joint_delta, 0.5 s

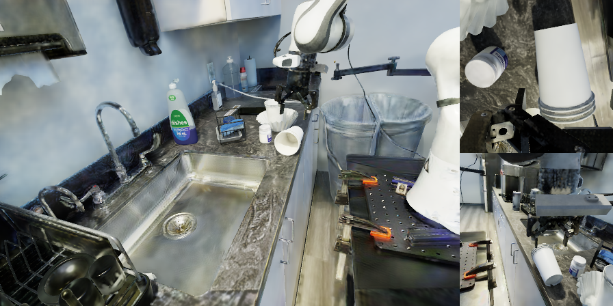R joints 22 -12 -58 -150 -4 148 -105, 383 -231 118, 14 8 -99, -94 32 -11, 88. Camera 277 564 431, 37 -80 -48, -93 -35 -14

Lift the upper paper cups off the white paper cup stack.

R589670397613772354182500
